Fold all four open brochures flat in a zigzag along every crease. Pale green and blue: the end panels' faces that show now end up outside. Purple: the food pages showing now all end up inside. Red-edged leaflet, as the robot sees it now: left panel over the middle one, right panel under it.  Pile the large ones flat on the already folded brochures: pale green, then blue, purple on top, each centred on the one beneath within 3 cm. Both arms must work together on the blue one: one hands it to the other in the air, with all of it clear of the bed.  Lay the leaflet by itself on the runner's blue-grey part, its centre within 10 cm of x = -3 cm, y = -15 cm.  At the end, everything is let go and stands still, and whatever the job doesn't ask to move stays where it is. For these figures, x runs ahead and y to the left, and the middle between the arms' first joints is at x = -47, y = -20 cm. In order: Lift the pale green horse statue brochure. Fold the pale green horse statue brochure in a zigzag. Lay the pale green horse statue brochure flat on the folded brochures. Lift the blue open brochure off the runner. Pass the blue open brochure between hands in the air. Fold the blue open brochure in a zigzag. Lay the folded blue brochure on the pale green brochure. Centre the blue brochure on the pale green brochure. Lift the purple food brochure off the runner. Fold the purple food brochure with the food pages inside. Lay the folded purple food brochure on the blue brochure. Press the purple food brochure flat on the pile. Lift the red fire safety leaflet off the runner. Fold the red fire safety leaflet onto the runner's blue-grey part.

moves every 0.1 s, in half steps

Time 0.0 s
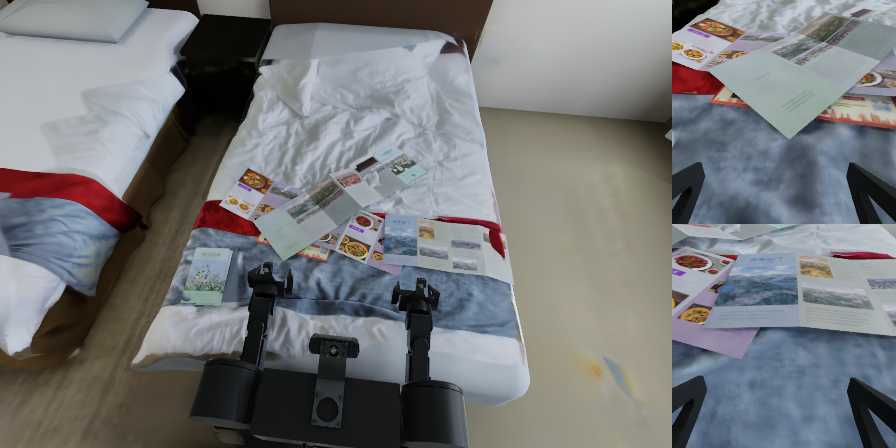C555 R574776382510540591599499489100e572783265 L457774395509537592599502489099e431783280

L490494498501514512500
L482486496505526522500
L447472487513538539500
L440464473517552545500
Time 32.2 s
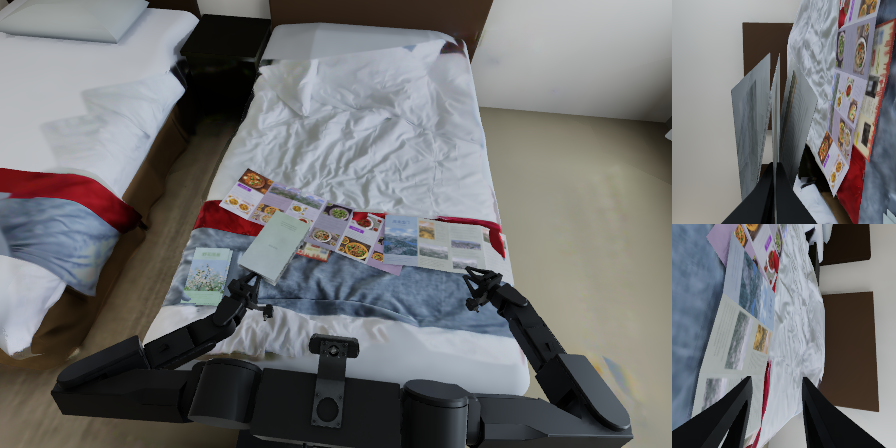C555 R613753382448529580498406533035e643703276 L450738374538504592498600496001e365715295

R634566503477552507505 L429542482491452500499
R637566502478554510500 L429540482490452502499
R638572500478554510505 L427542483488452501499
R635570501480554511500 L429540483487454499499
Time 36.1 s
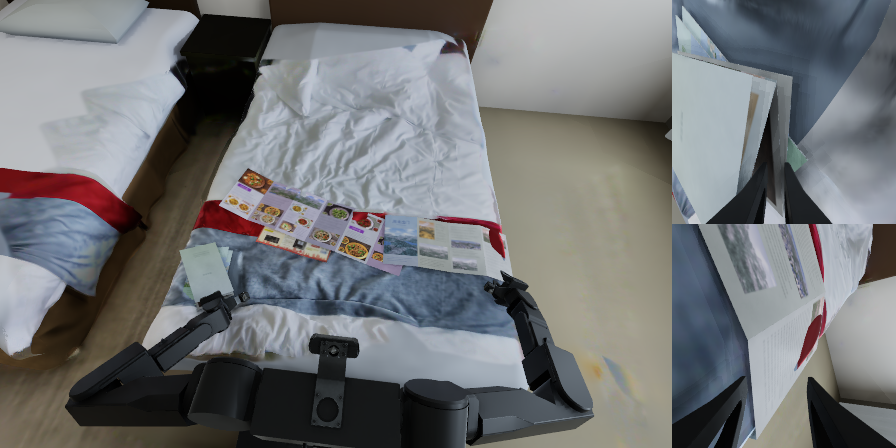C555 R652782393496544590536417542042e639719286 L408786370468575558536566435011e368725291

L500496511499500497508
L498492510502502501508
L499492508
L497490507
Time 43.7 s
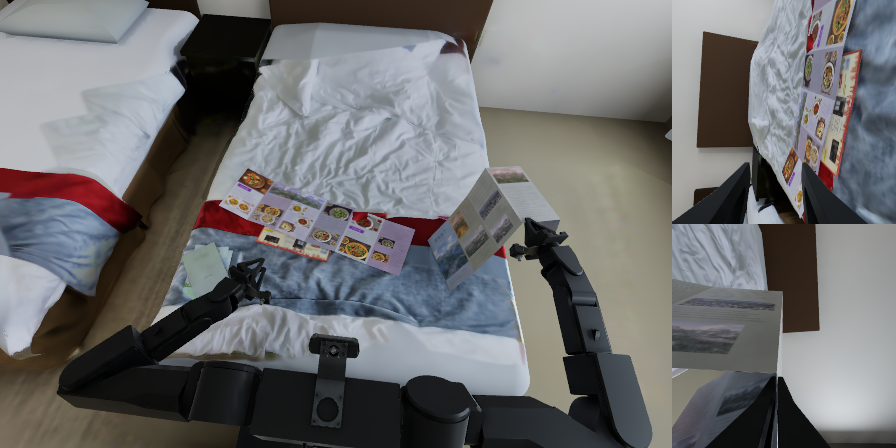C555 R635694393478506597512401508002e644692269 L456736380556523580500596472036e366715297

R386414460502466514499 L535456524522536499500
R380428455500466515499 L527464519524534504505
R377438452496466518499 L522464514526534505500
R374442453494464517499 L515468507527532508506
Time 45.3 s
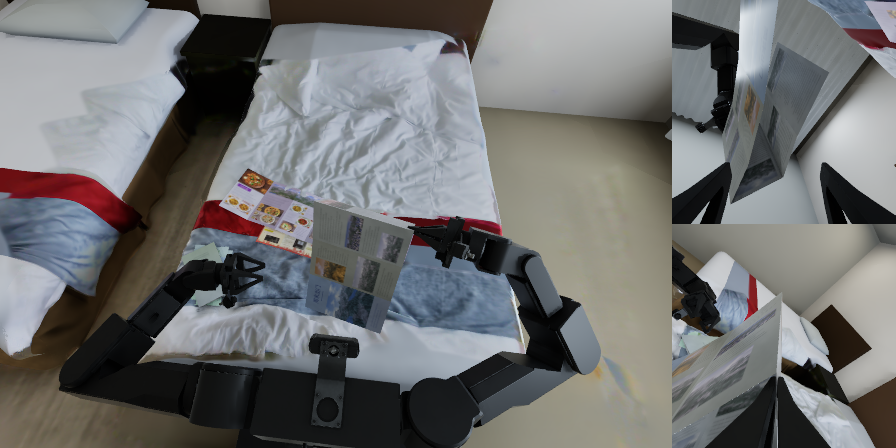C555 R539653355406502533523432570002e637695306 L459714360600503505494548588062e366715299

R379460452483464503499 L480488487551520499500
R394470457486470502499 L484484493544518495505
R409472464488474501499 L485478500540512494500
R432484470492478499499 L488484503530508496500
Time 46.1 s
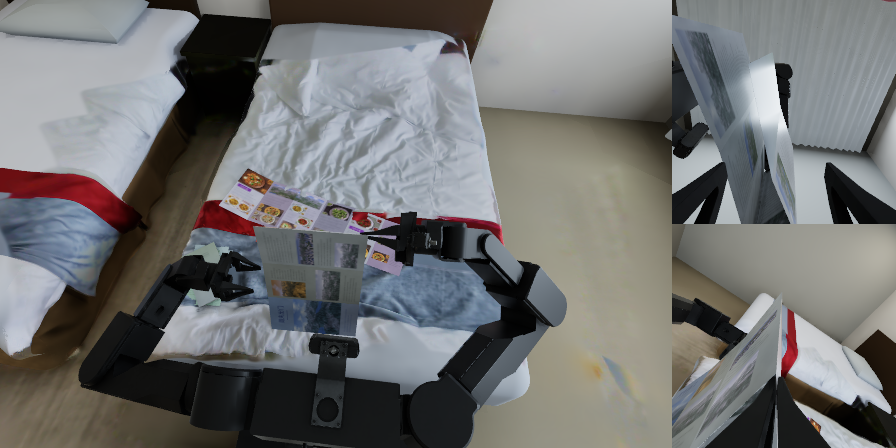C555 R516646346401503510506444582002e625688327 L456711354599500488512514598068e369723302

R495496498 L497496512
R495496498 L497496512
R495496496 L497496512
R495496496 L499498508
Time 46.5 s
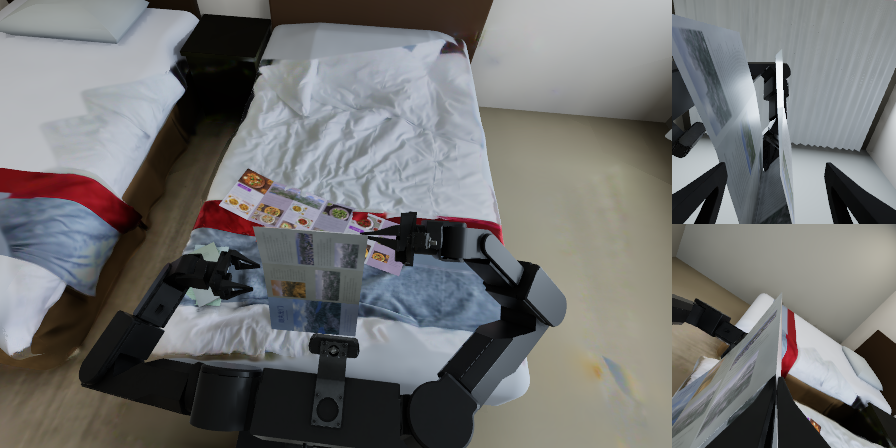C555 R516646346400503510506444582002e625688327 L456711355599500489511513599068e369723302

R497496497
R498498499
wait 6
L515504496498498499492
L531508490498498499492
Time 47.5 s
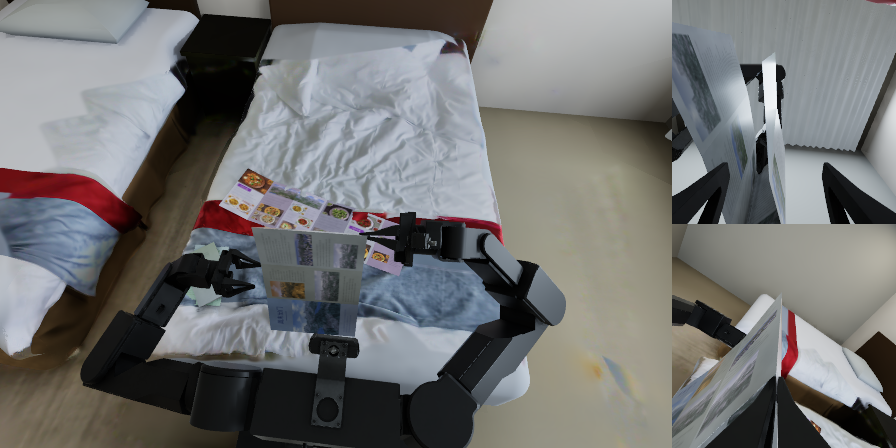C555 R516646346400503509506443582002e625688327 L457712357600501492508513599062e370724303

L547506477498500495479
L559506471497502497484
L554504472497504497480
L549500474501504498489
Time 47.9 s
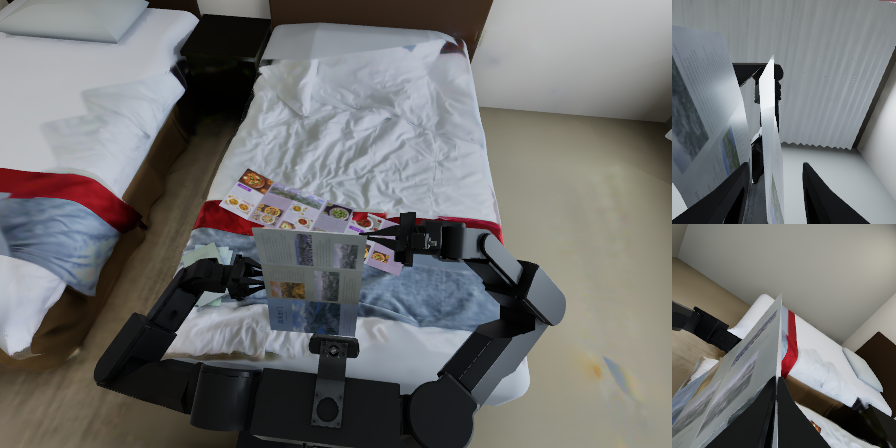C555 R516646346400503509506443582002e625688327 L467713356600499494506515599034e373731304

L538498480501504498489
L528492482501506498495
L514494489503504499471
L507496490503502499474
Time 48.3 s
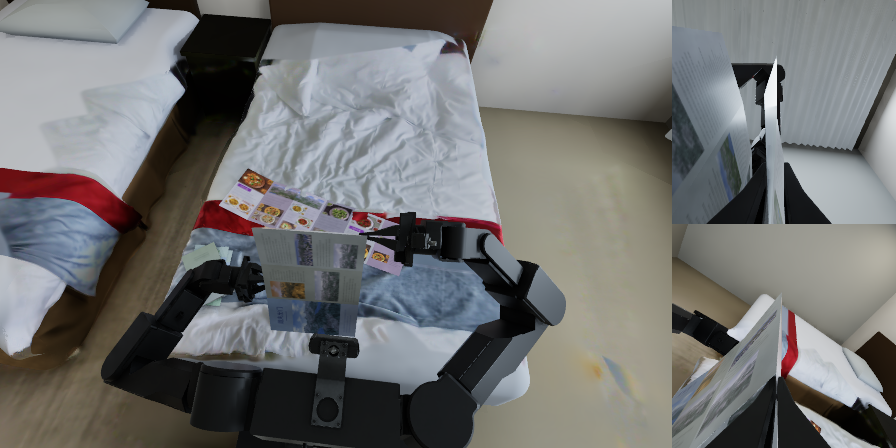C555 R516646346400503509506443582002e625688327 L471713354600499493507515599006e374733306

L504496491500502500489
L502496490
L503496488
L503496488
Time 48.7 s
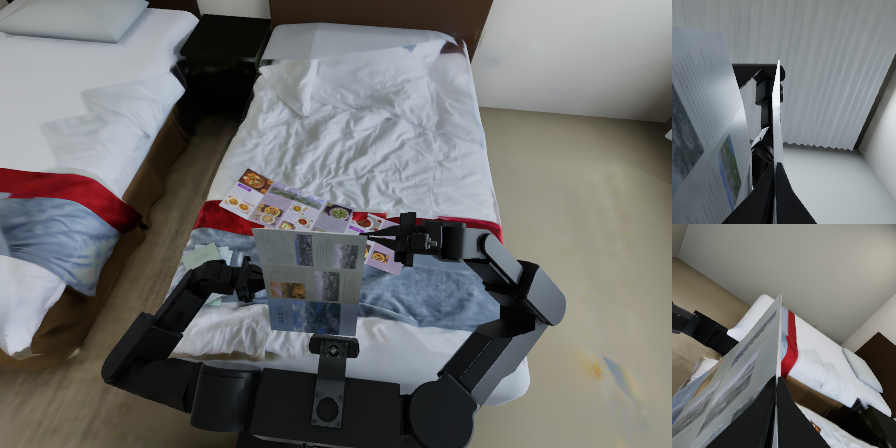C555 R516645346400503509506443582002e625688327 L471713354600499493507515599001e375734307

R499500493 L505500504504502500499
R498498486 L504504520509502500499
R497500472 L505504548514500498499
R496506459 L501506571512496497499
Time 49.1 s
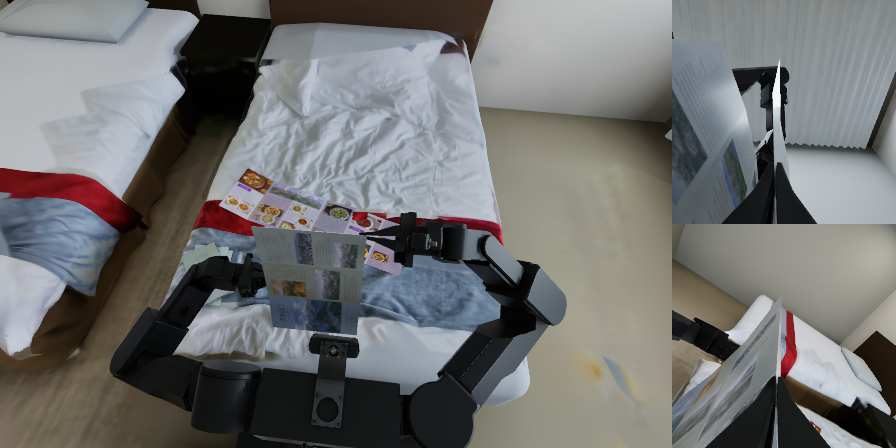C555 R516644344400501510507444582002e625687327 L473713357600499490510506599001e378736311

R496514455 L502498580512496497499
R499520458 L501490577514496498499
R500528461 L501480575514496498499
R500534465 L502476569512496497499
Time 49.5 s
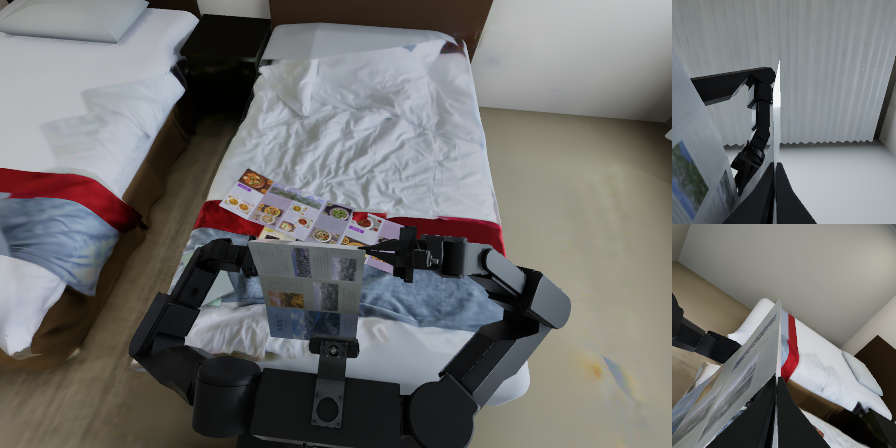C555 R515645336400501508506443582002e626688325 L473712371600500491509496600001e384738322

R500540470 L501468562513498495499e533500554
R503544477 L501466557512498497499
R503548484 L501456551511498496499
R504548486502502496499 L501454542511498496499
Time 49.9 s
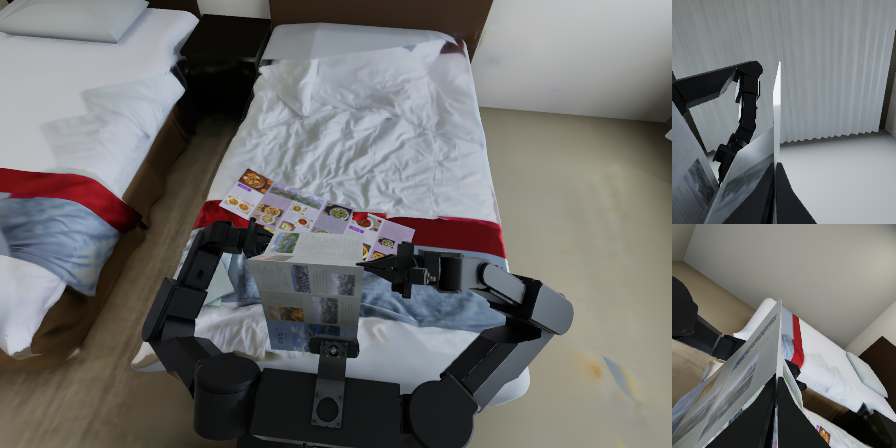C555 R514652332400502507505442582002e628691323 L474704381600499493507486599001e389736331

R505550494 L500452530511500496499
R505550498e508538486 L500452524510500498499
R506548505e508542488 L499448513510500498499
R505546509 L498448505510500498499
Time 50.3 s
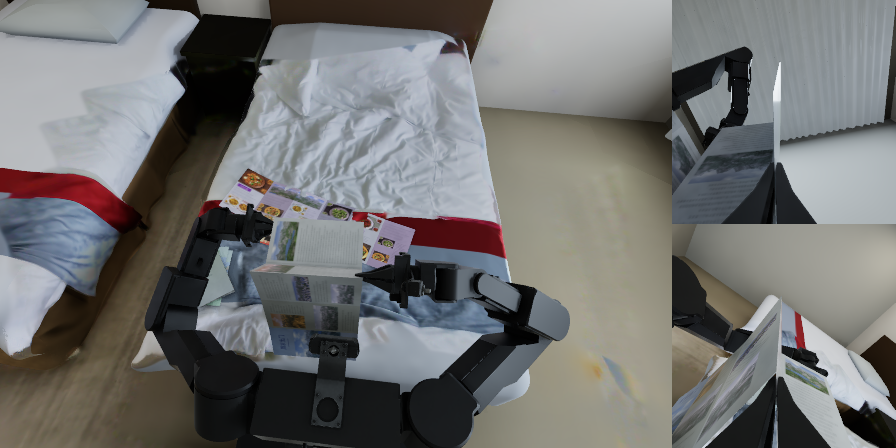C555 R514661331400503507504442581002e629697321 L473695384600499493507479598001e390732337

R507542514 L498454495507500499499
R508542517 L499456488507500499499
R508542521 L498458475509502500499
R507540523 L496458470511502500499
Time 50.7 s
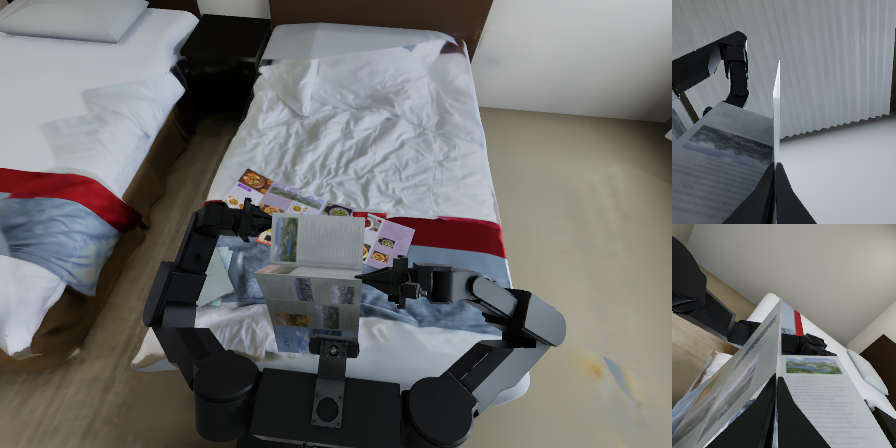C555 R515667333400502507505441580002e630702320 L474686382600498492507475596001e390728338

R507534529 L496464461513500501499
R508534532 L495468456513500499499
R507530538494504499499 L493476451518500499499
R506526540494504499499 L493484451520500500499
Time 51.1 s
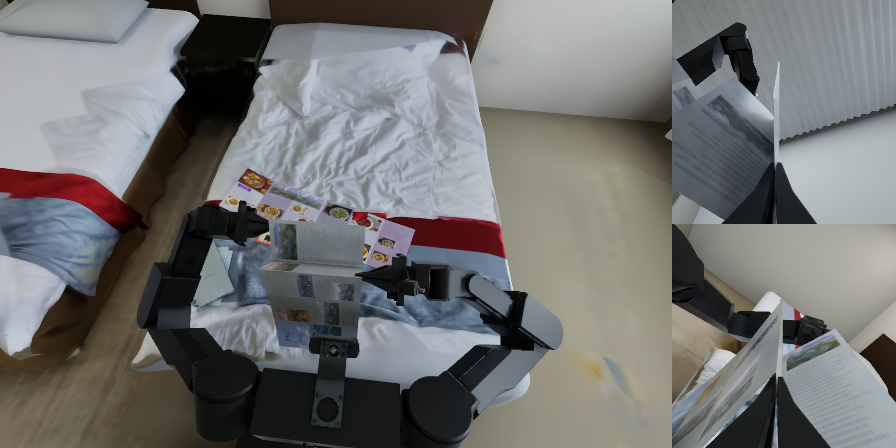C555 R516672338400502508505440580002e630706319 L473680374600498492507464593001e387727336

R504520539 L493492451522500499499
R504518539494502499499 L493502451522498499499
R503512537 L495506458519498497499
R502510534 L495510463518500499499
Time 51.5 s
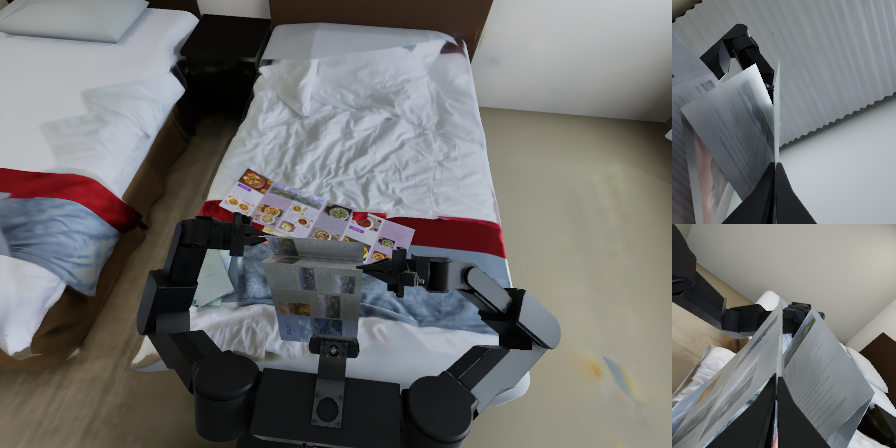C555 R516673343400502507505441581002e629707320 L472679365600499492506450587001e386730333

R502508525 L496510474513500499499
R502508521 L497508483510500498499
R502508516e496510505 L500508491
R502508514 L499506497
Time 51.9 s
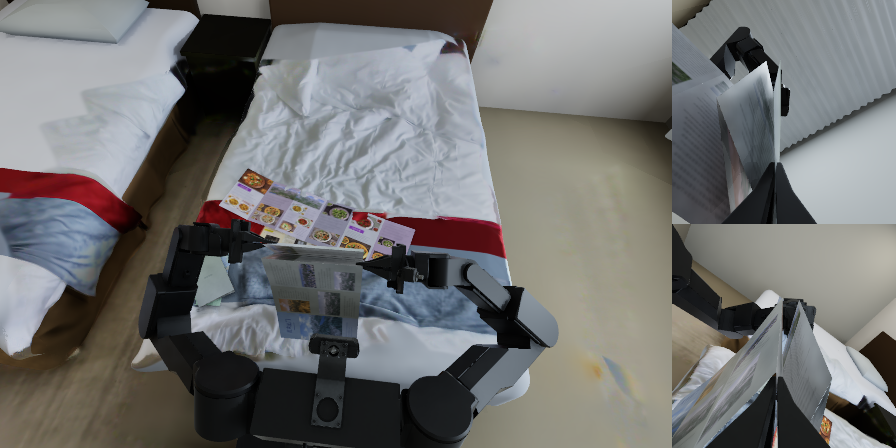C555 R516673344400502508505441581002e628708321 L472680362600499492506445583001e387732332

R501508512
R501508512
R502508510
R502508510
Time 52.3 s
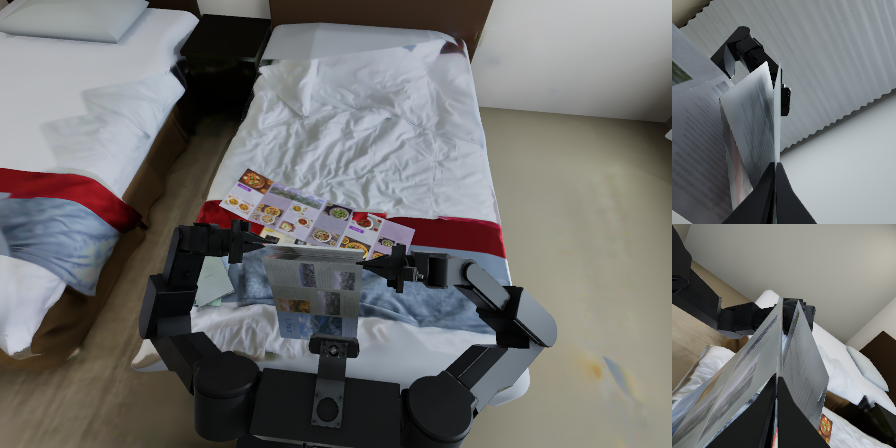C555 R516673345400502508505442581002e628708321 L472681362600499492506445583001e387732332

R501506507
R501504507
R502504505
R500504504
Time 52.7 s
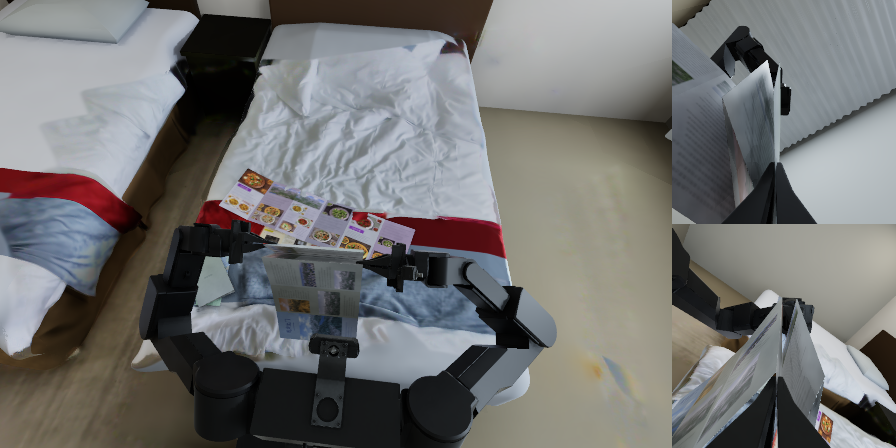C555 R516673345400502508506442581002e628709321 L472681362600499492506445583001e387733332

R501504503
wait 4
L501498498500500500514
L501498498500500500513
L500502500499500502510
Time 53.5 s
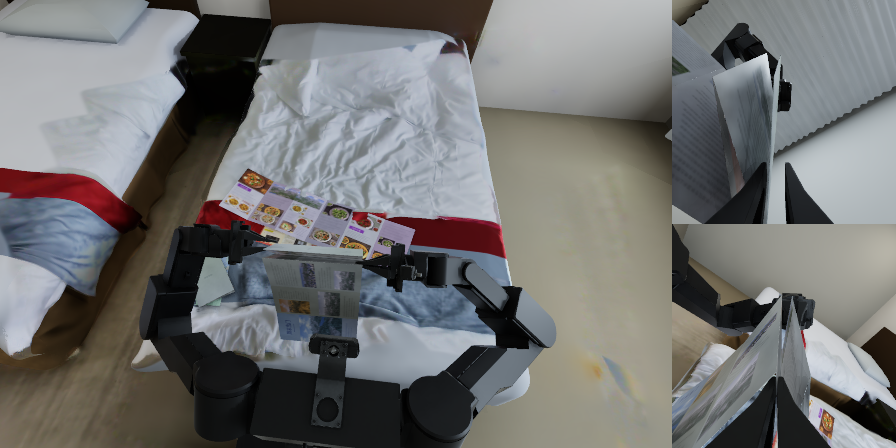C555 R516675346400503509505443582002e628709321 L472680361600498492506445583013e387733332

R499492497 L500502504
R500492496 L500502504
R502494496 L498502505
R501496498 L480502506
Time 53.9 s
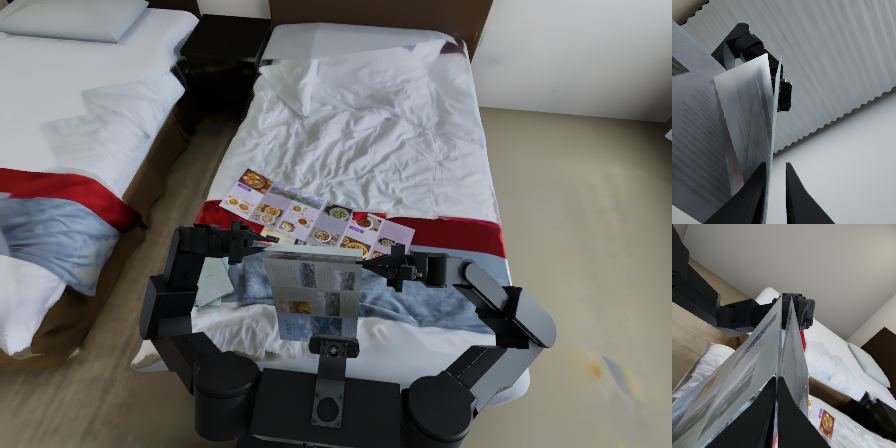C555 R516675346400503509505443582002e628709321 L471680361600498491507445583013e386732331

R499496497 L464502506
L434514510493496501506
L413526507484496502506
L438566492461494504526
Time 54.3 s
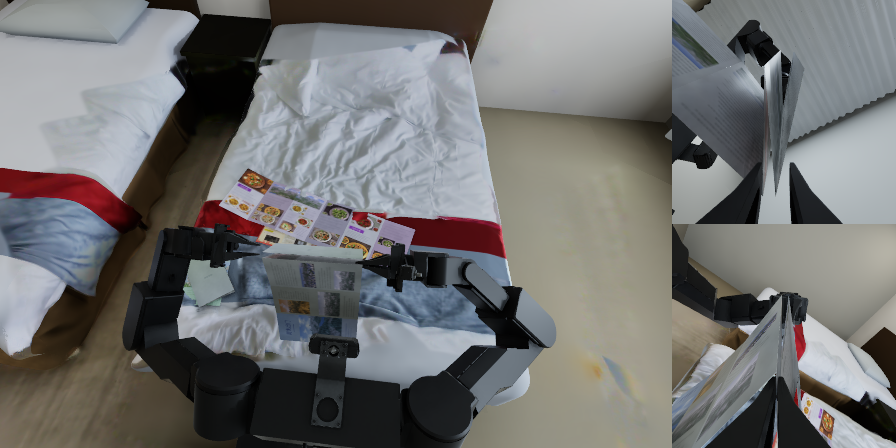C555 R516675346400503509505443582002e628709321 L460684360599497490508452587024e380730322

L469592471446494504523
L494616445440502506535
L501608435442506507524
L497598442448504508531
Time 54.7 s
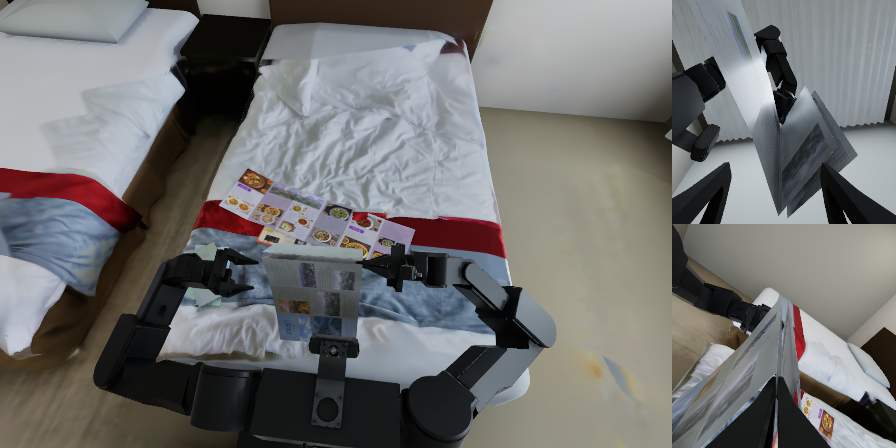C555 R516675346400503509505443582002e628709321 L457705352600496491508492599067e372730301

L497590448451504507520
L498564460463504503518
L500546471474502504509
L500518485488502501505
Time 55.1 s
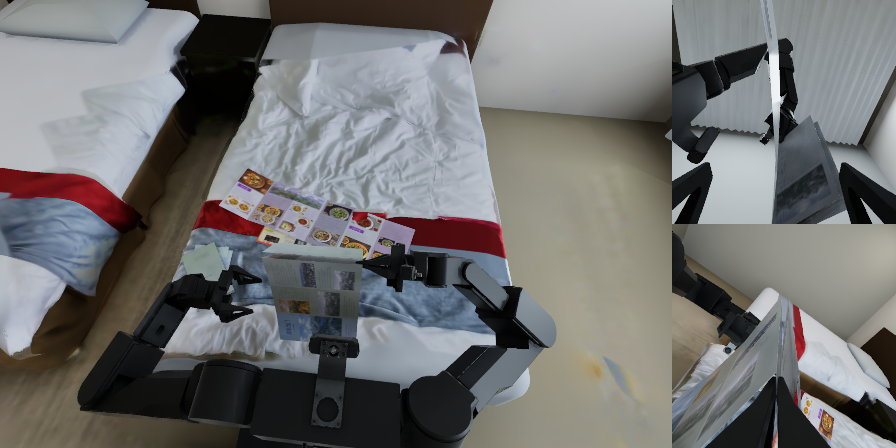C555 R516674346400503509505443582002e628709321 L457717345599495491510516598089e369728291

L500506491
L499498497
L499498497
L499498497
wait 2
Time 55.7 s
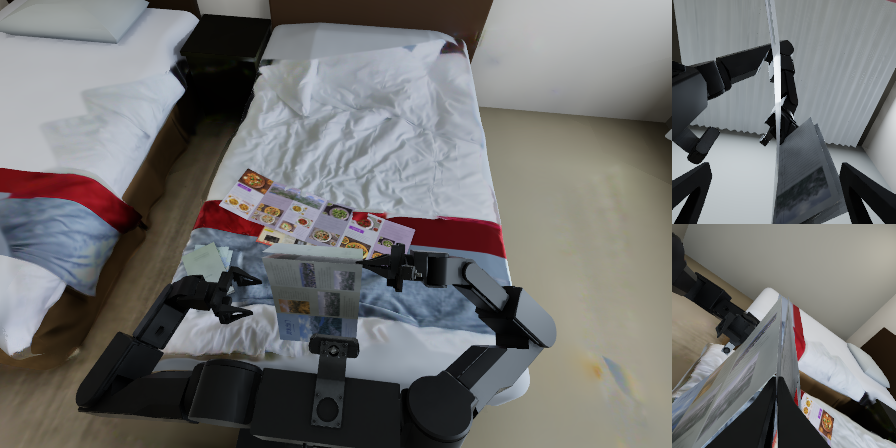C555 R516674346400503509505443582002e628709321 L457717345599496490510516598089e369728291

hold
hold
hold
L513500495497500501486
L527504494497498501486
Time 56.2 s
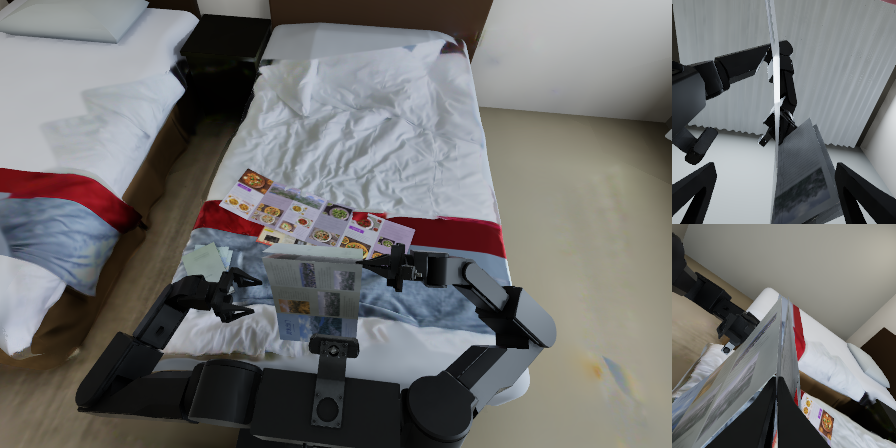C555 R516674346400503509505443582002e628709321 L458717345600496491509517598078e369728291

L541506487498500499472
L550506487499502497480
L554502487501502498471
L552492491503502497482
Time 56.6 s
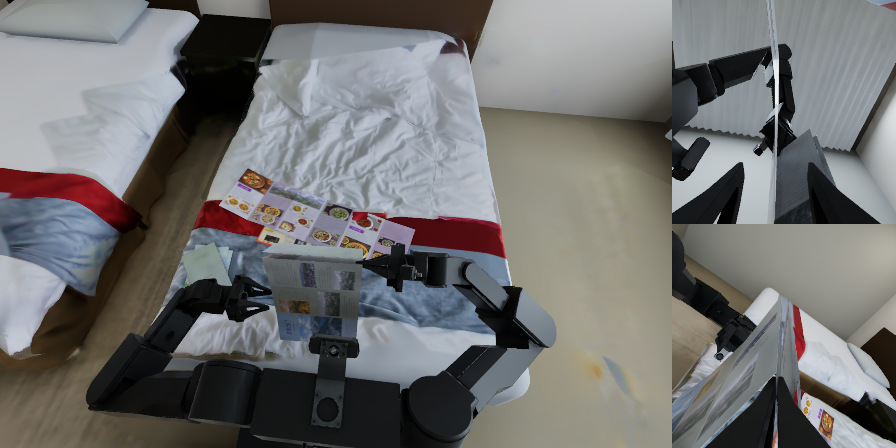C555 R516674346400503509505443582002e628709321 L467719343600497492508520598039e372733293

L541492492503502497482
L531494494502502496492
L516498498503502499470
L509500500503500499475
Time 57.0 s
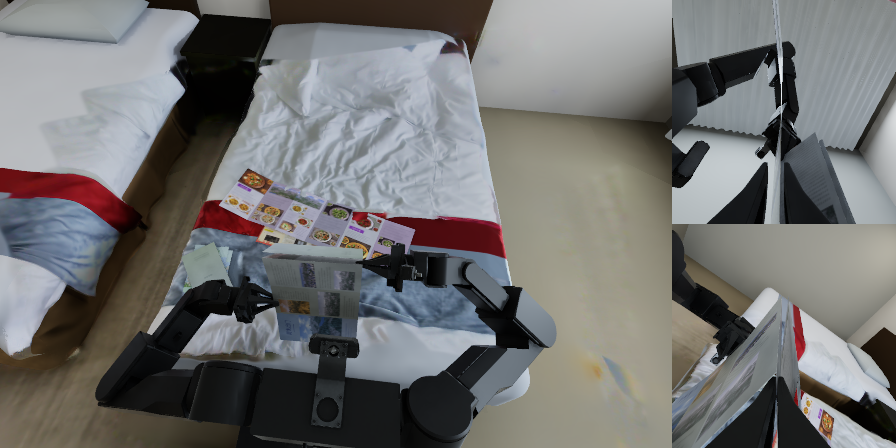C555 R516674346400503509505443582002e628709321 L471718342599496491510519598006e374737295

L504500502502500501489
hold
hold
hold
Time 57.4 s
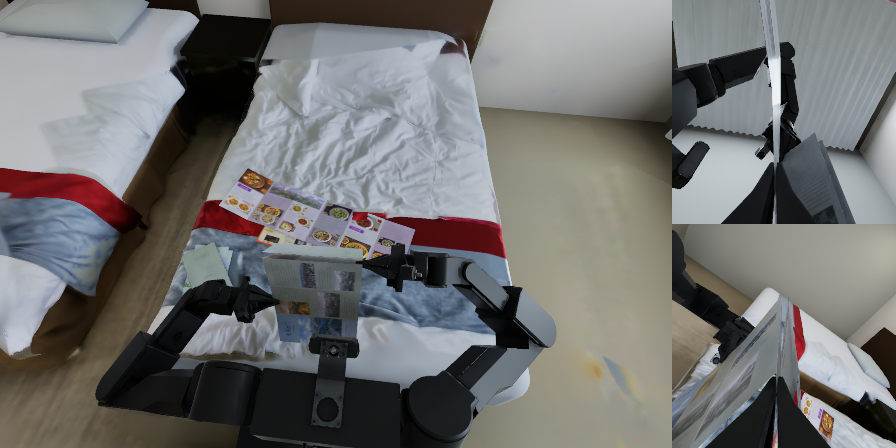C555 R516674346400503509505443582002e628709321 L471718342600496491510519598001e373737295

R501500498509500500499 L503500503491500500499
R501502498519500497499 L503500508480500500499
R502506505532500497499 L503500517466502502499
R500508511541498496499 L502498529456504505499
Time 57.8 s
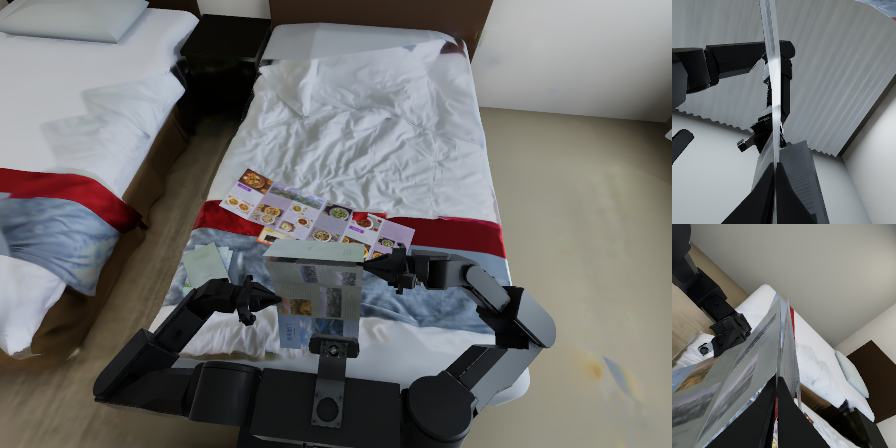C555 R517674345400504509503427569002e628710321 L473718344599494491511538592001e373734298

R498514523540496498499 L500498544453502507499
R501524533539496500499 L500502553451502507499
R502528540538498499499 L502500560453502507499
R504530541538498499499 L505498563454500506499
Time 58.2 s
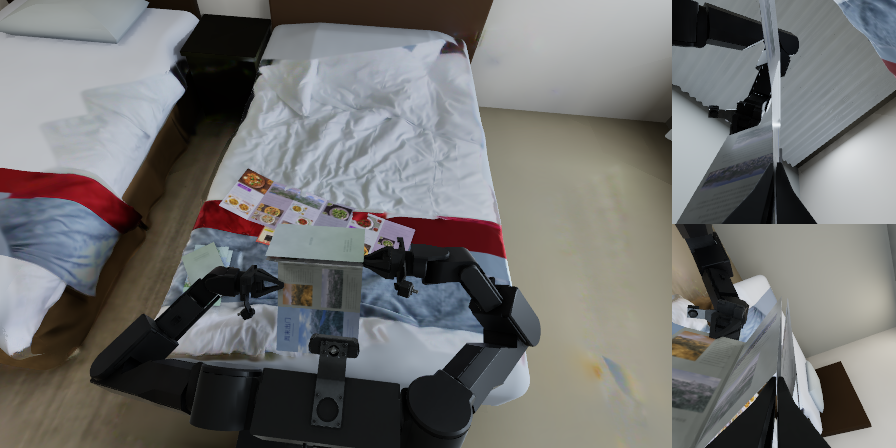C555 R517679351400504508499408540002e623718324 L473717355599495491510570571001e372728306

R503532543538498499499 L504492565456500505499
R503536543535498500499 L501492566454500506499
R502540540537498501499e455576508 L503486567454500506499
R503542537538498499499e466566498 L504484565455500504499
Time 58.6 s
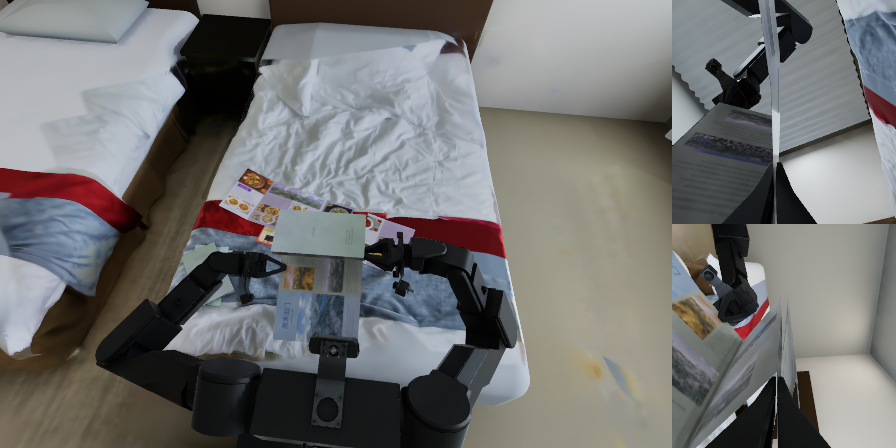C555 R519686360400504507497400509002e617730326 L474716367600496491507591541001e373725314

R499546526536496498499 L503476558455500502499
R499546517538496497499 L500472553455500502499
R497550507533498495499 L497472540462500503499
R497550501525498494499 L500474529469500501499
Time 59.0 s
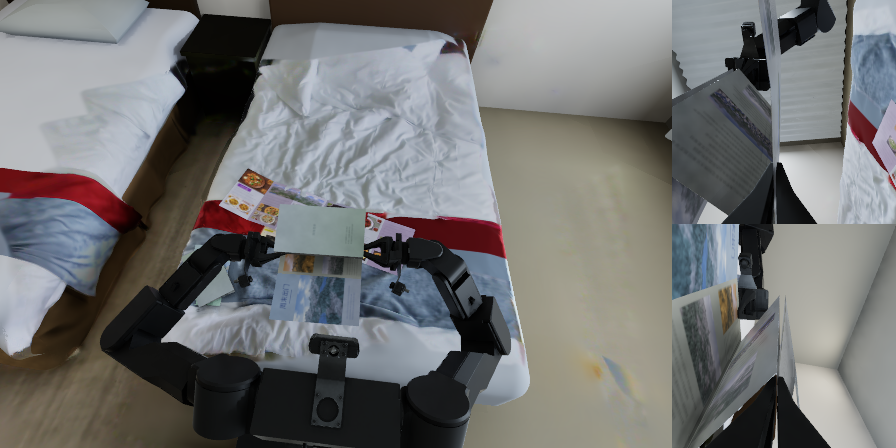C555 R519692364400502507497402480002e615736323 L474711375600496491505599509001e375721320

R499538497518500493499 L501482518476500500499
R500530496511500494499 L500484511484500502499
R500522496506500496499 L499492506491500500499
R499518497 L500494504
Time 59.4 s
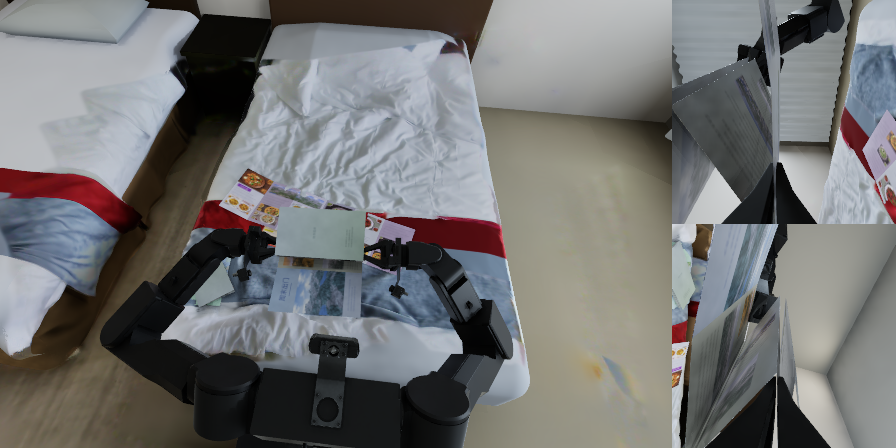C555 R520694364400502506496404471002e616737321 L474709377600497491503600499001e375720322

R496516498 L498498504
R496516498 L498498504
R497516497 L498498504
R497512497
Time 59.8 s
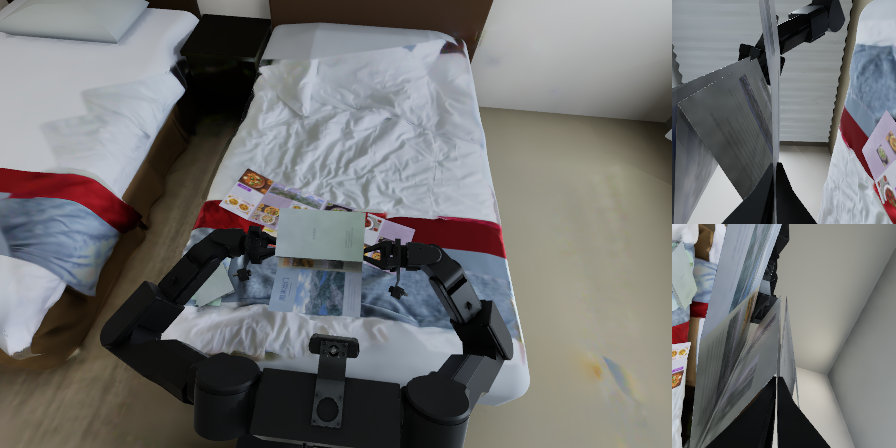C555 R519696364400503507495404471002e616737320 L474709377600496491503600499001e375720322

R497508497
R498504499 L499496502
R499504497
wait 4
Re517478497
Re535454491
